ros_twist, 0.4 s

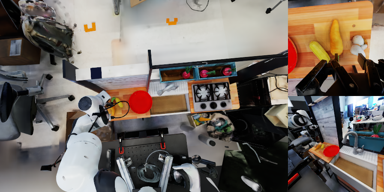R 570 255 184, 2 -2 -100, 4 100 -2, 51. Camera 527 -12 1143, 9 -1 -100, -7 -100 0

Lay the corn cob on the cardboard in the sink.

twist: {linear: {x: 0.012, y: -0.091, z: -0.012}, angular: {x: 0.01, y: -0.09, z: 0.70}}
gripper: {position: 0.050}
